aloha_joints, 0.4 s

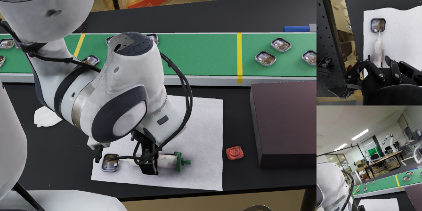R joints 3 11 -9 -165 30 175 56, 322 -77 22, -1 0 -100, 100 -3 -1, 60. Camera -123 -204 748, 63 14 -76, 9 -99 -11
[0.054, 0.197, -0.153, -2.875, 0.523, 3.056, 0.978, 0.68]

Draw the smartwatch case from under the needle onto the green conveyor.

[0.224, 0.164, -0.175, -2.908, 0.507, 3.056, 1.137, 1.00]
